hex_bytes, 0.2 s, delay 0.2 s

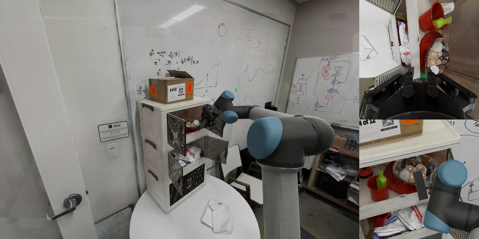R 173 350 982, -39 78 50, -49 -63 61, 34. Camera 1009, 0 31 95, 100 1 0

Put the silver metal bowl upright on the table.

80681481581C8078059A8
